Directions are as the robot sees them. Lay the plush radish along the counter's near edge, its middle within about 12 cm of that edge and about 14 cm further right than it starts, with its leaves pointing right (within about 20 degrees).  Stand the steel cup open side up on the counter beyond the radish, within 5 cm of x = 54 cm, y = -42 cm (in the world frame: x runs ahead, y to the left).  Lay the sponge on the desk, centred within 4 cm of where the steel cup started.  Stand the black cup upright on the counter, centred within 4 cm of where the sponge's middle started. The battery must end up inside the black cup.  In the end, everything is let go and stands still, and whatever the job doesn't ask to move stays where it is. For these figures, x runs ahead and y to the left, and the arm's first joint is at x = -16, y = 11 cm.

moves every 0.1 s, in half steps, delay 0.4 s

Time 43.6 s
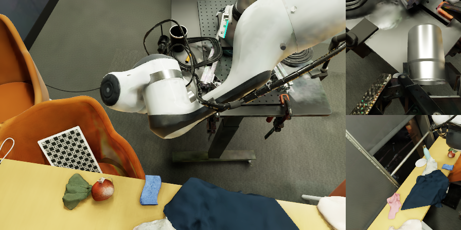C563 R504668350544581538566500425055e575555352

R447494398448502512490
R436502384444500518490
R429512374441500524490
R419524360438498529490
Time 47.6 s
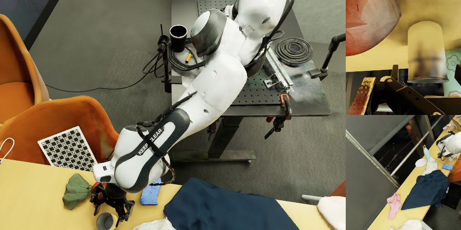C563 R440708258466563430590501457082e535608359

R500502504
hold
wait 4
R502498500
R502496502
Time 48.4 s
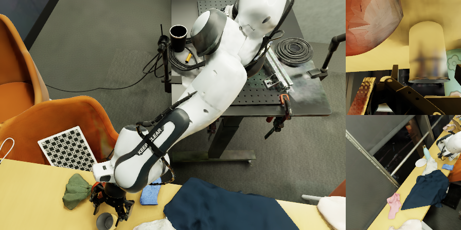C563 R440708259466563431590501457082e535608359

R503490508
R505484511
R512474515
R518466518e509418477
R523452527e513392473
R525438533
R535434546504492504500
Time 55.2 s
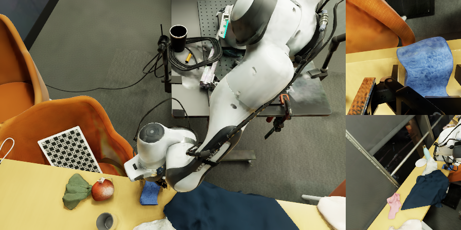C563 R477723289492597476595500470082e555585348

R498500498500502502460
R498498500500502502460
R498498500500502502460
R500500500500500500460
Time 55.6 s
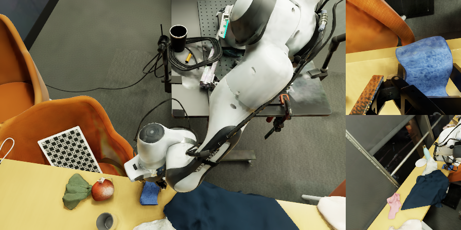C563 R477724288492597475595500470063e555585348

R500500500500500500460
hold
hold
hold
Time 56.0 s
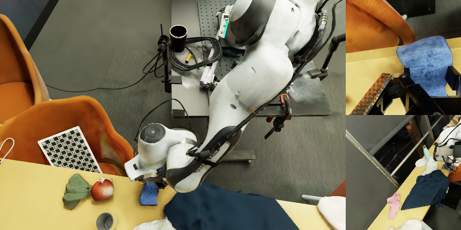C563 R477724288491596475595501469053e555585348

hold
R500492500
R500486500
R500468500
R500450500
R502440502
R503434506
R509444513
R514458518
R516472520506498497490
R516480522506496497490
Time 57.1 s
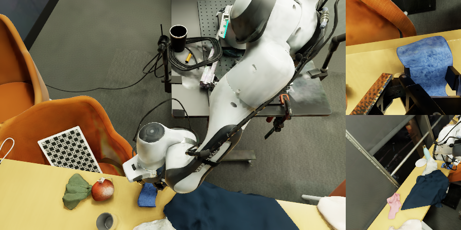C563 R476720286490596474595501468053e555583348

R514484522506496497490
R512484519506496497490
R512484517504496496490
R513484513
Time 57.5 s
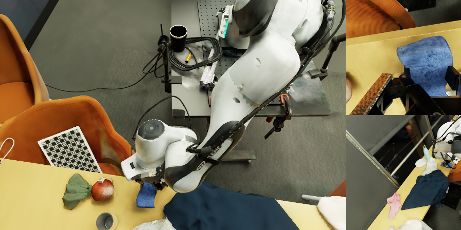C563 R475716286490596473595501467053e555580348

R511488509
R508492505
R502498502
hold
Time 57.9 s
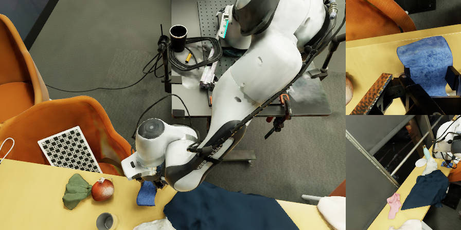C563 R476715287490596474595501468053e556579348

R498504500
R496504498
R496504498
R496502496
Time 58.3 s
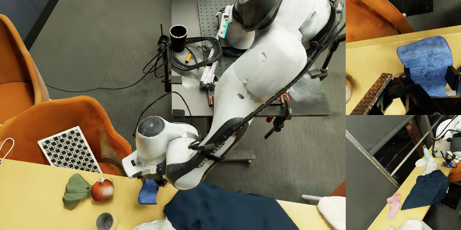C563 R478713288492596475595500469053e557576348

R496502496
R496502496
R496502496
R496502496
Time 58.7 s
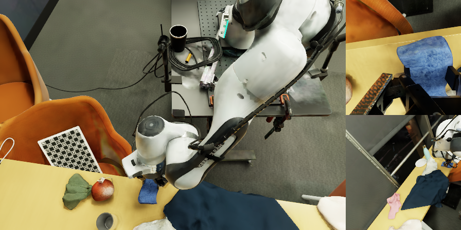C563 R478713289492597475595500469053e557576348

R496502496
R496502496
R496504498
R496504498
R496504500
R498504500
R500504500
R500504498
R500504498
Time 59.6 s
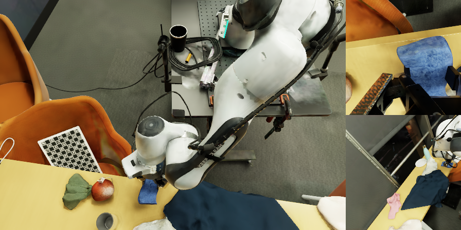C563 R477713288492596475595500469053e557576348

hold
hold
hold
hold
hold
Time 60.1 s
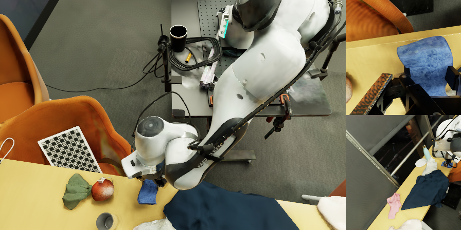C563 R477713288492596475595500469053e557576348

R502496504502502502490
R503492508504504502490
R508478523510508503490
R512466540515514506490
R523440569523522509490
R536418592529530511490
R551392620531542513490
R561374637531550513490
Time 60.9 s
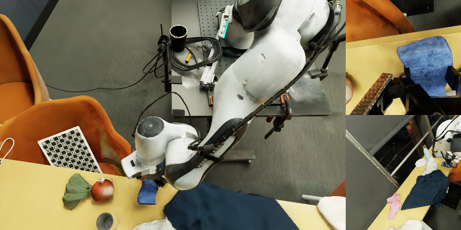C563 R477713289491597476595501468053e558576348

R570368652525558513490
R577370663519564512490
R577382661509566509490
R577394659505566507490
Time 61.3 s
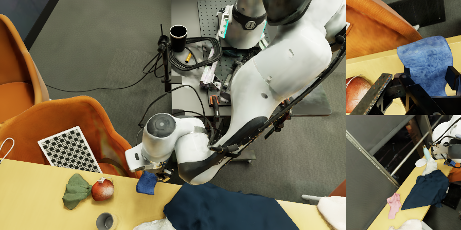C563 R478705298482598489589512456053e569571348

R574410649500564504490
R571420641496560502490
R572430637490562501490
R574436637486564500490
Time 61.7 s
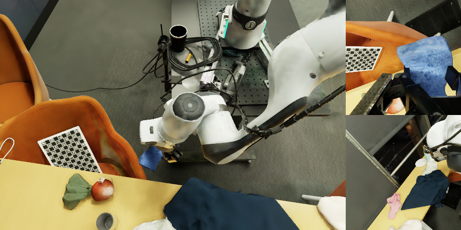C563 R485688316472596503571523433053e588561353

R578444637480568500490
R579452639474570499490
R576462633472568499490
R570470628472566501490
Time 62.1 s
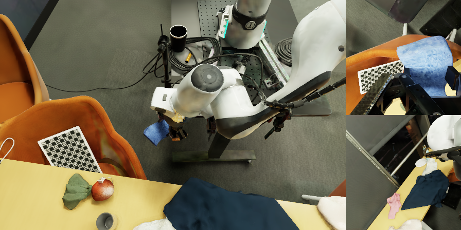C563 R491678333469595510547524415053e601552360

R562480611474558499490
R554490598478550500490
R544496575482538498490
R536498560486530498490
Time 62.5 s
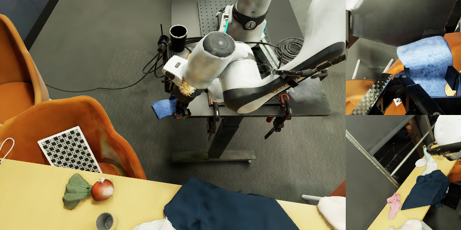C563 R499672350471595509516514402053e609545368

R528498541490520497490
R525498531494514497490
R522498522498510500490
R518496518498508500490
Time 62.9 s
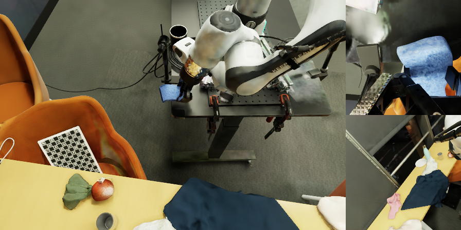C563 R504671362472596505493504400053e610539373

R516496516
R518496516
R516496518
R517498514
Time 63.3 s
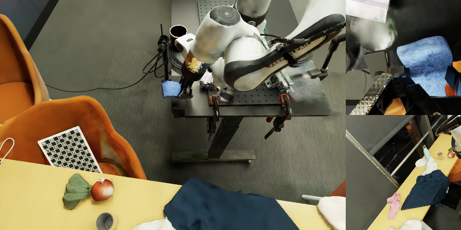C563 R505671365473596504488501401053e610537374

R515498510
R510500505
R504500500
hold
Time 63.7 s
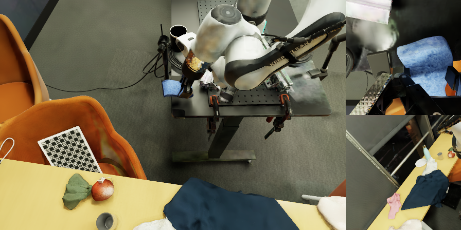C563 R505671366472596505486501401053e609536375

R496500500
R494500499
R494500499
R494500499
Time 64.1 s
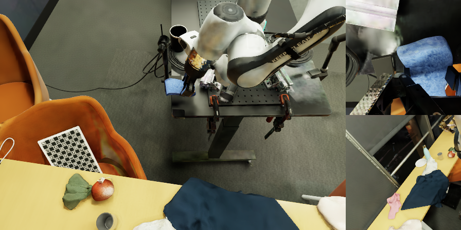C563 R508671367473596504485500401053e608534377

R494500499
R494500499
R494500499
R494500499
R494500499
R494500499
R496500500
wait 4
